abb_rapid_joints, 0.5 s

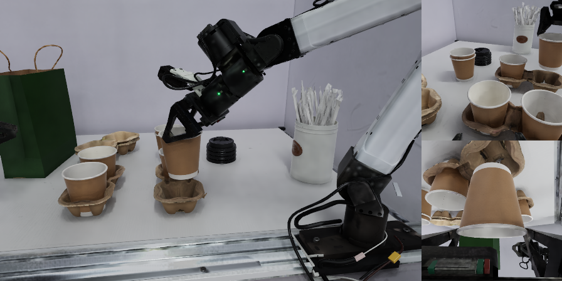R joints 58 67 45 -20 -1 -1, 179 -100 176, 37 65 -66, -87 49 0, 88. L joints 4 80 12 60 75 7, 248 252 168, 32 -95 -4, -95 -32 1, 36. Camera -395 -84 339, 94 -13 -31, -13 -99 0
T_ROB_R: MoveAbsJ [58.4,66.6,45.4,-19.9,-0.8,-1.3], vmax, fine, tool0;
T_ROB_R: g_MoveTo 88.3;
T_ROB_L: MoveAbsJ [3.8,79.6,11.7,60.1,74.7,6.8], vmax, fine, tool0;
T_ROB_L: g_MoveTo 36.1;

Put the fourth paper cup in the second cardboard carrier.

T_ROB_R: MoveAbsJ [59.1,67.5,38.9,-9.7,0.4,-0.2], vmax, fine, tool0;
T_ROB_R: g_MoveTo 85.0;
T_ROB_L: g_MoveTo 36.0;
